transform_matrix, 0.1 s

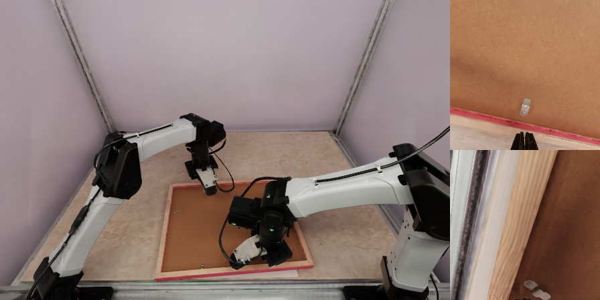R 97 -113 41, -2 -5 -100, 94 34 -3, 0. L 363 86 55, -1 0 -100, -39 92 1, 0. Camera -174 3 649, 77 0 -64, 0 -100 -1
right matrix: -0.340 0.940 -0.016 0.097 0.939 0.339 -0.055 -0.113 -0.046 -0.034 -0.998 0.041; gripper: 0.000
left matrix: -0.922 -0.387 -0.006 0.363 -0.387 0.922 0.005 0.086 0.004 0.006 -1.000 0.055; gripper: 0.000

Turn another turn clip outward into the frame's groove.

right matrix: -0.338 0.941 -0.008 0.100 0.941 0.338 -0.022 -0.105 -0.018 -0.015 -1.000 0.035
left matrix: -0.922 -0.387 -0.015 0.366 -0.387 0.922 0.012 0.084 0.009 0.017 -1.000 0.035
